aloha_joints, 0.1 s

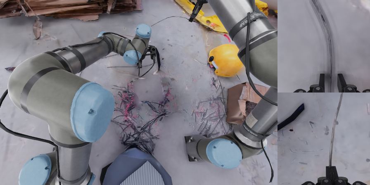R joints -80 -123 -58 -91 90 -49, 733 -381 251, 0 0 -100, 86 -50 0, 3. L joints -117 -131 -81 -58 92 63, 569 -63 18, 0 0 -100, -100 2 0, 23. Camera 115 17 758, 32 -8 -94, -8 -100 6
[-2.049, -2.288, -1.413, -1.017, 1.599, 1.102, 0.27, -1.389, -2.152, -1.006, -1.580, 1.562, -0.863, 0.04]

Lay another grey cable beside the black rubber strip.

[-2.045, -2.245, -1.387, -1.085, 1.599, 1.106, 0.27, -1.389, -2.152, -1.006, -1.580, 1.562, -0.863, 0.00]
